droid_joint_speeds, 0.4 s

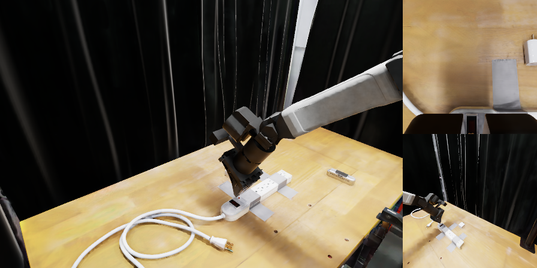R joints 11 134 95 -21 5 10, 509 93 74, 51 1 -86, 0 -100 -1, 0. Camera 153 521 543, 68 -57 -47, -64 -77 1

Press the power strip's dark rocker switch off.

[0.00, 0.09, 0.02, -0.04, 0.00, 0.00, 1.00]
